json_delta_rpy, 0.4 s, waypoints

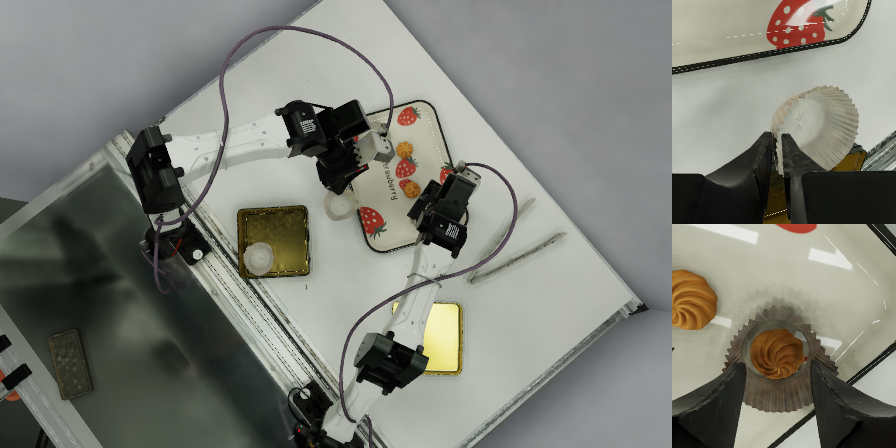R 505 -68 40, 38 12 -92, 31 -95 0, 46. L 370 110 120, 13 -51 -85, -39 -82 43, 3. Camera 268 -4 957, 5 7 -100, 78 -63 0

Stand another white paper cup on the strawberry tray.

{"right": {"position": {"x": -37.4, "y": 17.4, "z": 70.0}, "rotation": {"roll": 0.1, "pitch": -0.4, "yaw": 0.0}, "grip": 0.57}, "left": {"position": {"x": 84.4, "y": 8.9, "z": -10.0}, "rotation": {"roll": 0.5, "pitch": 0.2, "yaw": 10.7}, "grip": 0.00}}
